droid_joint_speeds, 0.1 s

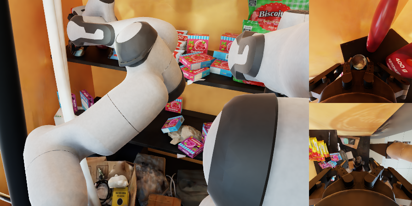R joints 0 -40 1 -153 0 113 46, 332 -215 771, 0 0 -100, -100 0 0, 85. L joints -44 59 85 -105 -49 141 -63, 633 574 786, 24 60 -77, 93 -37 0, 44. Camera -328 -134 1264, 78 29 -55, 35 -94 0

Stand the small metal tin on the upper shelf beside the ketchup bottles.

[0.00, 0.00, 0.00, 0.00, 0.00, 0.00, 0.00, 0.00, 0.01, 0.03, 0.01, 0.02, -0.02, -0.01, 0.01, 0.62]
